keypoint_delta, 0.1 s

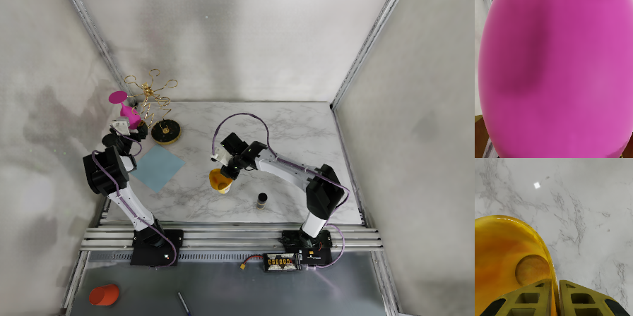R -42 817 406, -45 88 14, 39 6 92, 5. L -475 792 646, 2 2 100, 100 -1 -2, 89. Camera 948, 1 87 50, 100 -1 0

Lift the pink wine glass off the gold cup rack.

R501494501500499504496499496 L500500500495500500504500500
